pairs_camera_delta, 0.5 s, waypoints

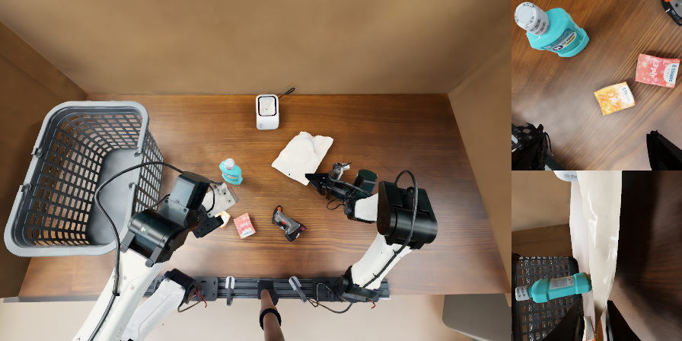R 198 28 892, -82 -39 41, 20 49 85, 14. L -124 96 654, 18 -4 98, 55 84 -6, 72. Camera 885, 0 -36 -93

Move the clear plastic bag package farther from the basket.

R: position x=+0 y=-1 z=+0 rotation rx=-0.2 ry=+0.1 rz=+0.1 grip=-1 | L: position x=-88 y=-20 z=-60 rotation rx=+9.1 ry=-3.0 rz=-40.8 grip=+1
